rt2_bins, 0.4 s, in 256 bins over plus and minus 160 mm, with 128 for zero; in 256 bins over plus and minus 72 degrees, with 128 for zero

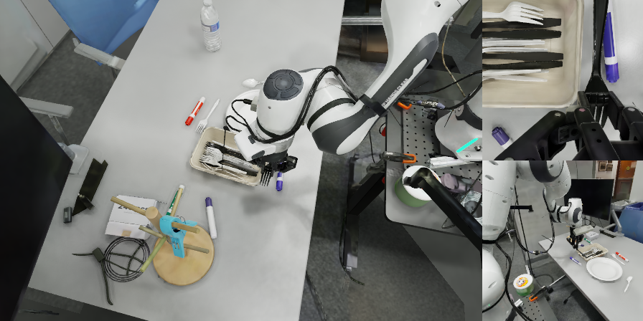R 550 268 101, 1 1 -100, -99 10 -1, 25. Camera 536 660 893, 10 -45 -89, -98 -21 -1

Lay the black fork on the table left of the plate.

0 127 164 112 128 128 129 255
